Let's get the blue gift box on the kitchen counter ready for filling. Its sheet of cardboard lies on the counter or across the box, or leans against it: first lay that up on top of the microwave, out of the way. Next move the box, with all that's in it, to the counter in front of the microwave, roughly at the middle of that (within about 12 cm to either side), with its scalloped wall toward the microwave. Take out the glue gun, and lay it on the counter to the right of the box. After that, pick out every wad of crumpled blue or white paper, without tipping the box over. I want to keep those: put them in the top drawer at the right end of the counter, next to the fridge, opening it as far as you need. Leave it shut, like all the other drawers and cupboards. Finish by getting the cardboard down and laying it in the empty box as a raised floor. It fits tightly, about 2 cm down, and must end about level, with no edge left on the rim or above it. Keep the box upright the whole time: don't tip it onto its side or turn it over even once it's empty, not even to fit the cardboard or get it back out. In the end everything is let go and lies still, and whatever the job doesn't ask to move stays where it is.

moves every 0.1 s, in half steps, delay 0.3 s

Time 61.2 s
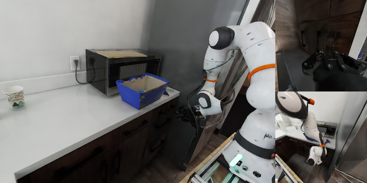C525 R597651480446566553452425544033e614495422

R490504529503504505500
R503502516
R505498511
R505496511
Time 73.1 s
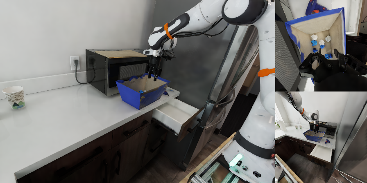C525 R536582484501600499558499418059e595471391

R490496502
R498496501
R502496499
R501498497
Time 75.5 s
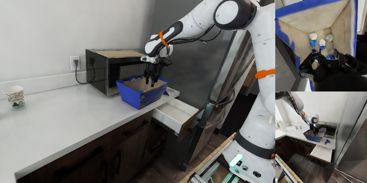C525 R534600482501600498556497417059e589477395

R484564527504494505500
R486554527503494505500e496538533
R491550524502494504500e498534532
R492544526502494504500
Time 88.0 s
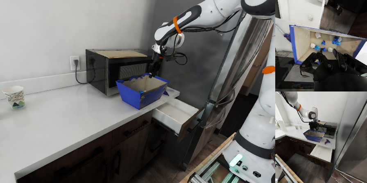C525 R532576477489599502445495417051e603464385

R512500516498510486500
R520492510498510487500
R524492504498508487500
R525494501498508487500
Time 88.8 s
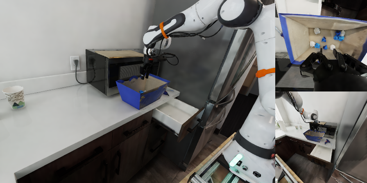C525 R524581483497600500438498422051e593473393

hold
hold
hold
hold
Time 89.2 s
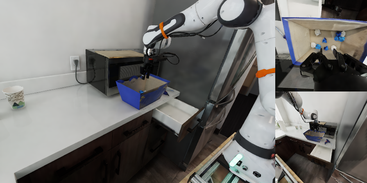C525 R525581482500600500436500423051e593473393

hold
hold
hold
R501526497
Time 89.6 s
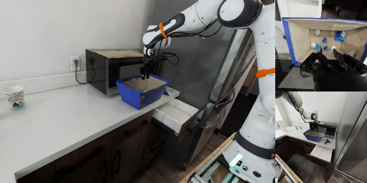C525 R525581482500600500436500423051e593474393

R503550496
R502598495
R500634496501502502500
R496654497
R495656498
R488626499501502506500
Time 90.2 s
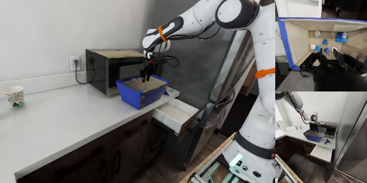C525 R527591481502600499436501423051e590477395

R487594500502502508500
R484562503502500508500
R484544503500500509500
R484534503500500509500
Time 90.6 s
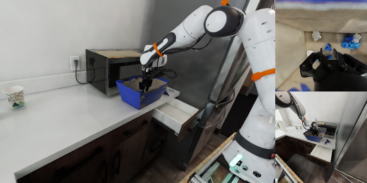C525 R528613481503600499435502424051e586484399

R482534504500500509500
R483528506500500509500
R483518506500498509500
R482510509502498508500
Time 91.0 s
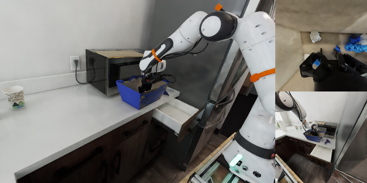C525 R528618480503600499435502424051e584487401

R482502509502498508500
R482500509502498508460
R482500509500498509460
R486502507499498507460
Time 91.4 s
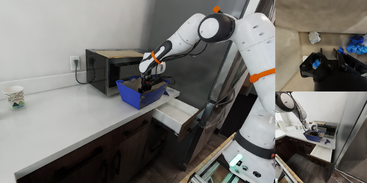C525 R528621480503600499435502424051e583488402

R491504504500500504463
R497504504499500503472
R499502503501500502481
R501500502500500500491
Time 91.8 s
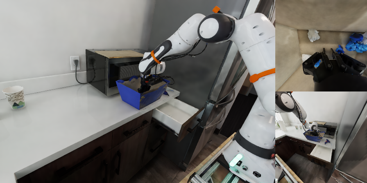C525 R526621481500600500435500424018e583489402

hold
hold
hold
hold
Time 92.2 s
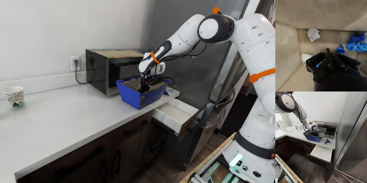C525 R526621482500600500435500424000e584488402

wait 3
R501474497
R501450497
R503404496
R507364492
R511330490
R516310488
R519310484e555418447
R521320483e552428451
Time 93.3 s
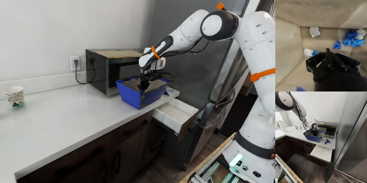C525 R524611483498600500435499424000e586485400

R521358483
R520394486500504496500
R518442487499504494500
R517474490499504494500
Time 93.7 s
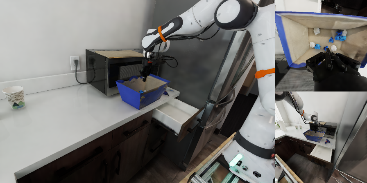C525 R523583483497600500437499423000e592475394

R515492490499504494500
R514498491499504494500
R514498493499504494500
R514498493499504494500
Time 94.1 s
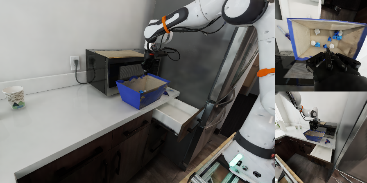C525 R524573482497600500437498422000e595471391

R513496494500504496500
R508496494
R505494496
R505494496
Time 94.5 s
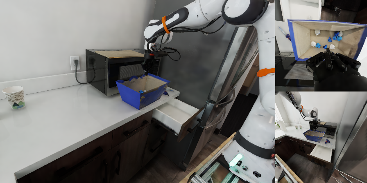C525 R525573482499600500436499423000e595471391

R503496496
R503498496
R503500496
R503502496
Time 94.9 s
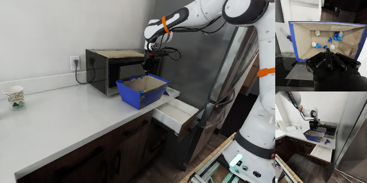C525 R526573482500600500435500424000e595471391

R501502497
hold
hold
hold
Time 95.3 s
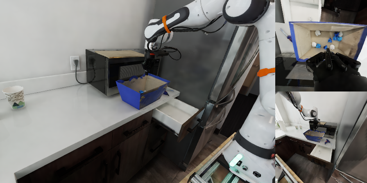C525 R526573481500600500435500424000e595471391

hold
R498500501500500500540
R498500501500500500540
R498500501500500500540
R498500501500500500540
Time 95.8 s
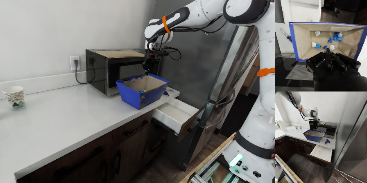C525 R526573481500600500435500424002e596470391

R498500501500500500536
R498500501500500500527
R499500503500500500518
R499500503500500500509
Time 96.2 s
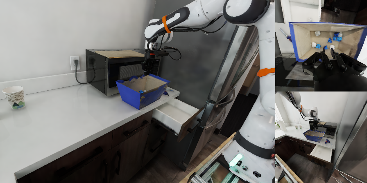C525 R526573481500600500435500424039e596470391

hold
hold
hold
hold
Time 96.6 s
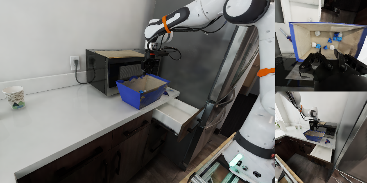C525 R526573481500600500435500424058e595471391

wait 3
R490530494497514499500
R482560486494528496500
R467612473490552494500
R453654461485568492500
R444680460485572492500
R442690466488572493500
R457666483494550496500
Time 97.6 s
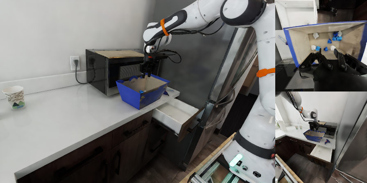C525 R525580478502600496424499435058e593473392

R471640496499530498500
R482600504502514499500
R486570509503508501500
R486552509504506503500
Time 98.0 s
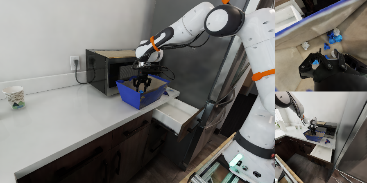C525 R520606470505599488408500462058e584483397

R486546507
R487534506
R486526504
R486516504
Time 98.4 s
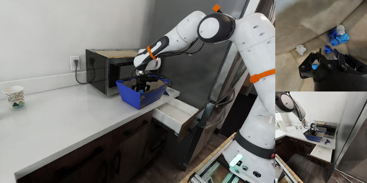C525 R519617470505599488406501465058e581489400

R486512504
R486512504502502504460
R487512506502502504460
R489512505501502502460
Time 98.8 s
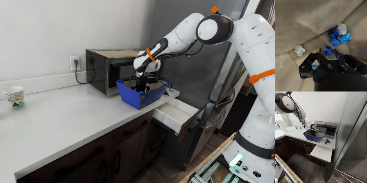C525 R519620470505599488406500465058e580490401

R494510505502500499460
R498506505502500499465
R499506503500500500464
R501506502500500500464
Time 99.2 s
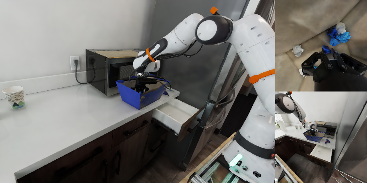C525 R518620470504599488406499467036e580491400

R503506501
R503506501
R503506501
R503506501
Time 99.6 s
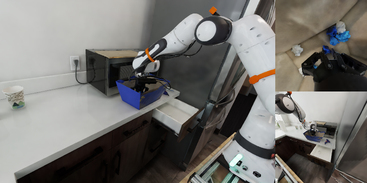C525 R517620471504599489406500467036e579491400

R502482504
R501456506
R498410510
R498368510
R503326505
R506302504
R512298503
R516304501497500495490
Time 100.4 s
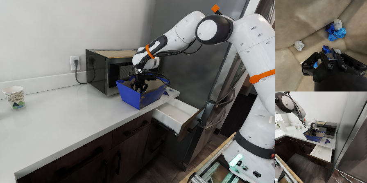C525 R515609475502599490406498467036e581488399

R520344500497500493490
R522380496498500492490
R523428493498500492490
R525462492498500492490
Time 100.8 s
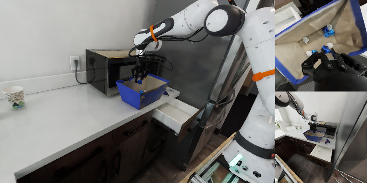C525 R513582477500599489406497466036e585481396

R524478491498500492490
R524482491498500492490
R524482491498500492490
R524482491498500492490
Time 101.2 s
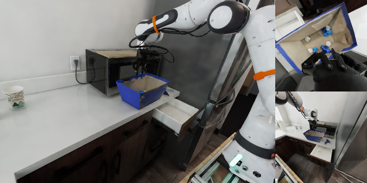C525 R513575478500599489406497466036e586479395

R519482493
R513482494
R508486494
R505492496
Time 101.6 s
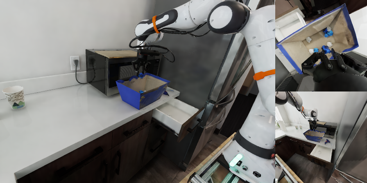C525 R515574477504599489406500466036e586479395

R503498496
R501504497
R501506497
R501506497
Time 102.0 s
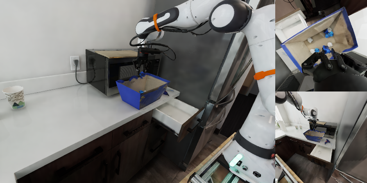C525 R516572477504599489406500466036e587478394

R501504497
hold
hold
hold
hold
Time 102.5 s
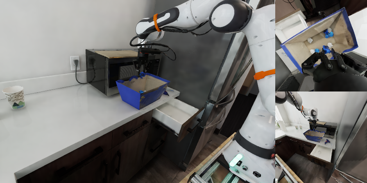C525 R516573476504599488406500466036e587478394

R530498503
R562496508504498503490
R614490512505496506490
R653486514508492507490
R680484512508490507490
R689482506509490509490
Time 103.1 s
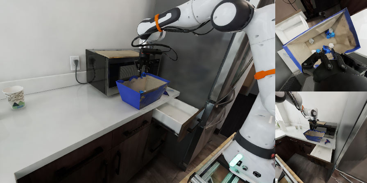C525 R520573477505599488406501467036e590476393

R682488502509488509490
R674496499509488509490
R661510499511488508490
R650520500511488510490
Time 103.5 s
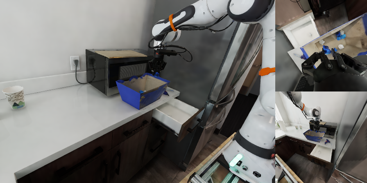C525 R550571482503600492406500465036e603466388

R636534502511488510490
R626544504511488508490
R608562509511488508490
R594576511513488509490
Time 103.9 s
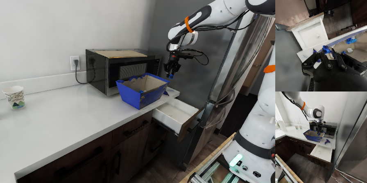C525 R572573482500600495408499462036e612461383

R571600510513490509490
R556618511512490512490
R535646514511490510490
R523670520512490507490
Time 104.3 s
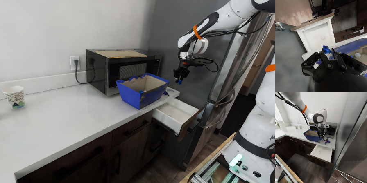C525 R589582482498600500410498457036e616459383

R512688525512490506490
R507696528512490506490
R506698532511492504490
R506696537511492504490
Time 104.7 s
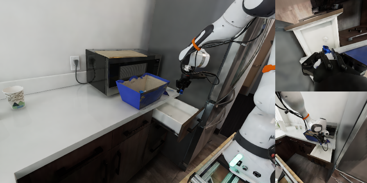C525 R595602481493600504412495453036e614463389

R502684546508494503490
R495678551507498501490
R494646554507500501490
R494618552507500501490
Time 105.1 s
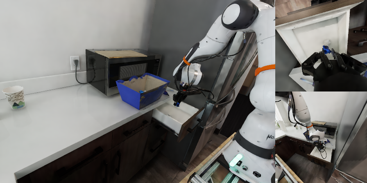C525 R594630480490599507414495450036e609476405

R497576546505500502515
R502544541505500502515
R506522537504500500515
R509512533506500499509
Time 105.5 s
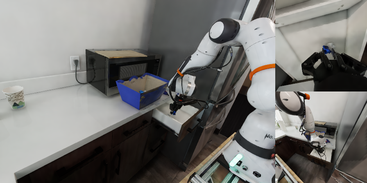C525 R593651482490599507414495449036e608491418

R508512527
R511514523
R511514519
R510512515
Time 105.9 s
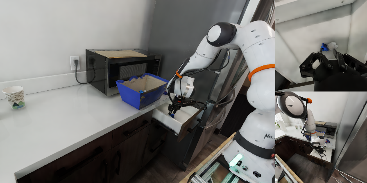C525 R592652484489599508414495449051e608494420

R507508510
R503504505
hold
hold
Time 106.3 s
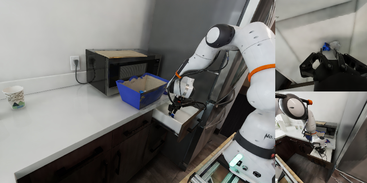C525 R593654486490599510414496449051e608495421

R498496496
R498496496
R498496496
R500496496
R501496497
R501496497
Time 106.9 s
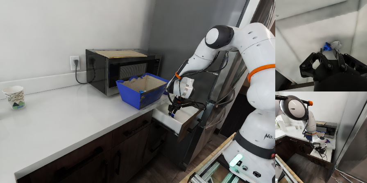C525 R593654487490599510414496449051e608496421

R503496496
R501496497
R501496497
R500496496
R500496496
R500496496
R500496496
R500496496
R501496497
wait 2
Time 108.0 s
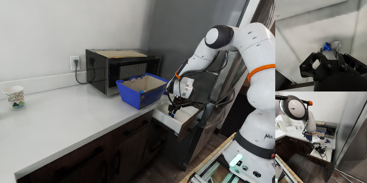C525 R593654487490599510414497449051e607496421

hold
hold
hold
R503472496
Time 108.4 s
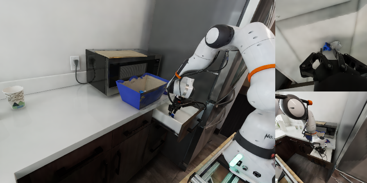C525 R594653487490599510414497449051e607495420

R506440495
R505388487498500501511
R502348477498500501511
R478324457496496502508
R458316440496492502500
R443320425496490502500
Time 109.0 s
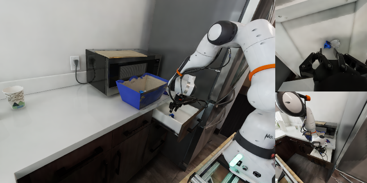C525 R595646487490599512414498449058e608489416

R437326419498490501500
R436330417498490501500
R440332420498490501500
R439340427498490501500
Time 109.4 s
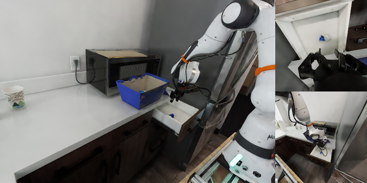C525 R588620483489599512416497446062e608472400

R440346433500492500500
R433364443500492500500
R428382450500492500500
R418406462501490497500
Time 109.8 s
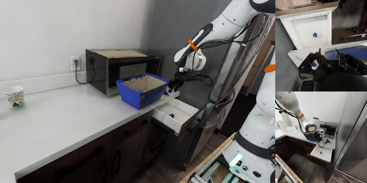C525 R576595474487598513419497441062e615459381

R408424470501490497500
R395446483503490496500
R386460497503488496500
R375480508502488495500
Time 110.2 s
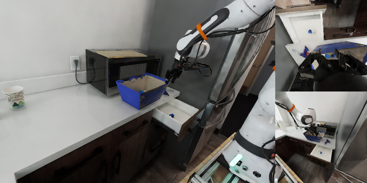C525 R564577466484598513422496437062e621454368

R369498518502486495500
R359522529504486494500
R350540538504486494500
R341560547504486494500
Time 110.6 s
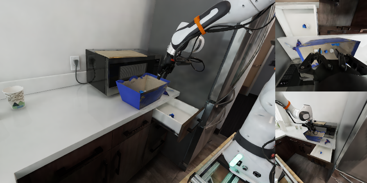C525 R544570461481597515427496431062e618455368

R336572556505488496500
R357568557505490496500
R383562556505492496500
R421542548505496497500
